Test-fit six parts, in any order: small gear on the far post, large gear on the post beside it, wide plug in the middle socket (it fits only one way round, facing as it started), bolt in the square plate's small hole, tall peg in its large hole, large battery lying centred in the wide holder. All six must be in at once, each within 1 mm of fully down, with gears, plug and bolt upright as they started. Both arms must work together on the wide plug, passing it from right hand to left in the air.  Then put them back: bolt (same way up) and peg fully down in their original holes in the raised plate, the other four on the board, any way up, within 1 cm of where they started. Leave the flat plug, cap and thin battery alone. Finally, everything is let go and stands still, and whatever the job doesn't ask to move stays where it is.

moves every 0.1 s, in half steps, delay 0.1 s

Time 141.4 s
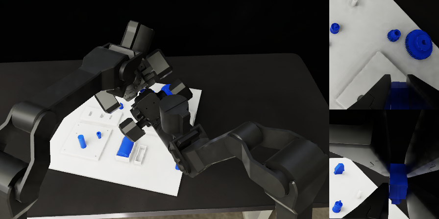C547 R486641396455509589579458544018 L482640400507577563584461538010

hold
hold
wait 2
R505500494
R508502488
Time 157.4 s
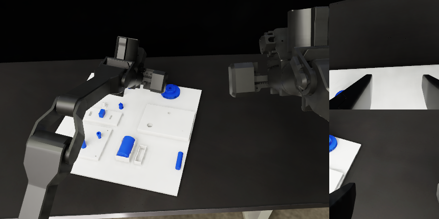C547 R553612376495563577600499508058 L488665436525563574594501466043

L589504467505516498500
L558508478503510499506
L536508487501506498500
L516506495
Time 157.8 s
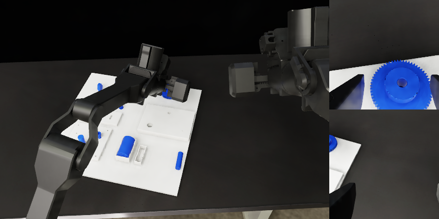C547 R553612376495563577600499508058 L501666431532561573591501459048

L504504497
hold
hold
hold
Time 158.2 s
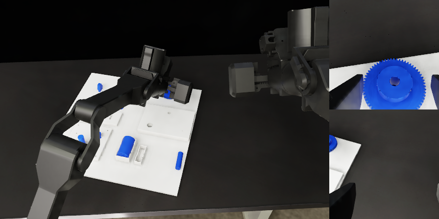C547 R553612376495563577600499508058 L502666431533561572591501459048

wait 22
L502506505
L504510509
L509518514
L507528517
L506530514500500500494
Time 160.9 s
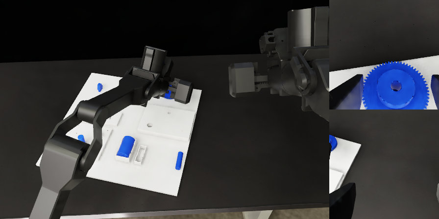C547 R553612376495563577600499508058 L503669433533561573591501459048

L506528510500500500494
L504518506502500501495
L501510503
L502504501500500500488
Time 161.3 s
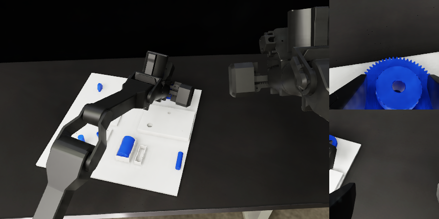C547 R553612376495563577600499508058 L504674435533560573591501459040

L502504501500500500490
hold
hold
hold
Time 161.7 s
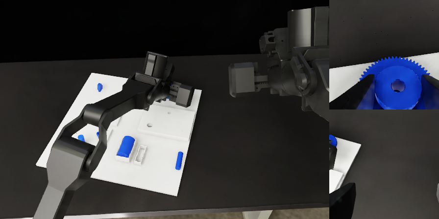C547 R553612376495563577600499508058 L504674435533560573591501459032

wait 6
L500498500
hold
L496492498500500500495
L494482499500500500495
L472476497500496500494
L450468497500490500505
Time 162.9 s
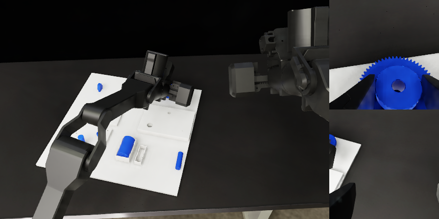C547 R553612376495563577600499508058 L502672434532561573591501459031

L420466495500486500500
L401466492500482500500
L387476492500480500500
L386486493501480498500
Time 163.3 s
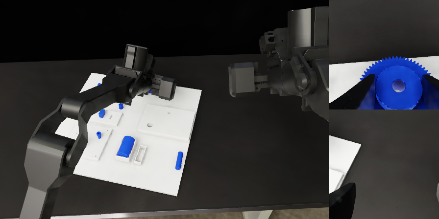C547 R553612376495563577600499508058 L486666433525560576595501468031

L404502494501482498500
L420514495500484500500
L451518495500492500500
L470516498500496500500
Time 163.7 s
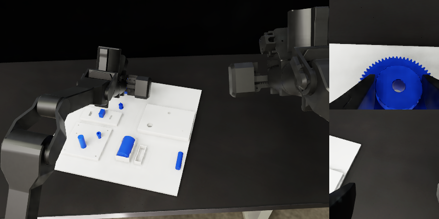C547 R553612376495563577600499508058 L467667432515560579598501480031

L489510499
L498506499
L503504499
hold
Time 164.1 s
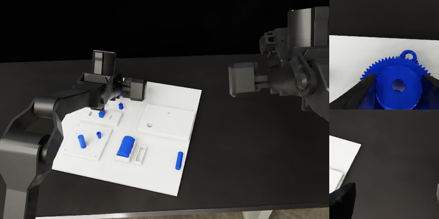C547 R553612376495563577600499508058 L465668432515560579598501481031

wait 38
L500502504
L502506505
L502506505
L502506501
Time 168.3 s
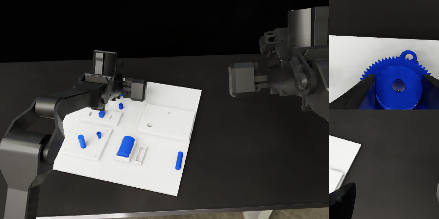C547 R553612376495563577600499508058 L466669433515560579598501481031

L500504500
L502504501
L497506501
L500506500
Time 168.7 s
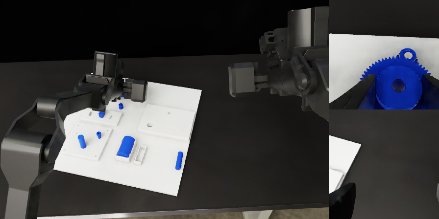C547 R553612376495563577600499508058 L466670433515560579598501481031

hold
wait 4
L500504500
L500508500
L500510500
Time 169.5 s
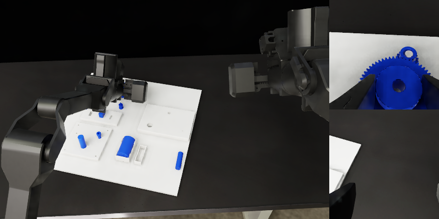C547 R553612376495563577600499508058 L466671433515560579598501481031

L500510500
L500508500
L500506500
hold
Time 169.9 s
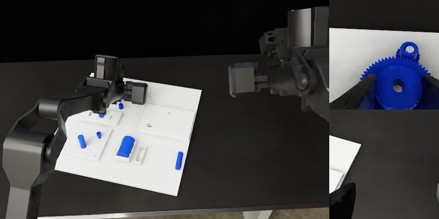C547 R553612376495563577600499508058 L466672433515560579598501481031

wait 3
L500506500
L500508500
L500508500
L500508500
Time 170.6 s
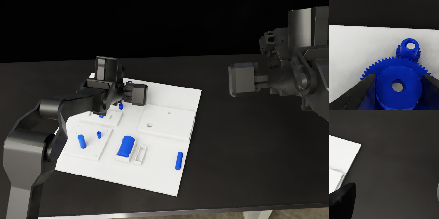C547 R553612376495563577600499508058 L466674433515560579598501481031

L500504500500500500514
L500502500500500500511
L500502500500500500506
hold
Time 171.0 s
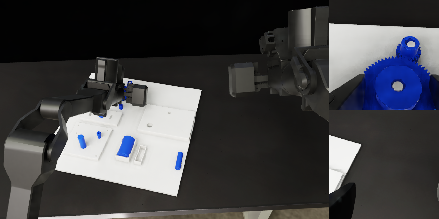C547 R553612376495563577600499508058 L466674433515560579598501481039

hold
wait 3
L500496500
L500490500
L496478494
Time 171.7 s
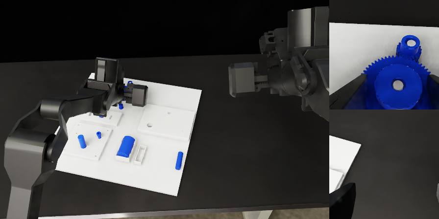C547 R553612376495563577600499508058 L466674433515560579598501481042

L494468486
L483466464497502501495
L472468445495502502495
L459478423492502503493
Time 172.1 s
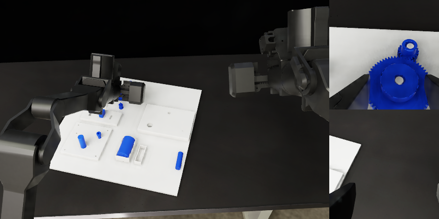C547 R553612376495563577600499508058 L464668428515561578598501481037

L454488406492504503500
L456500410492504503494
L460506421493504501500
L472508445
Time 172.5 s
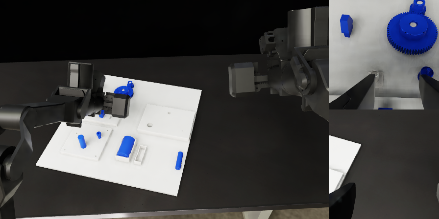C547 R553612376495563577600499508058 L455665411516565574598501479029

L484508465
L495504484
L498500495
hold
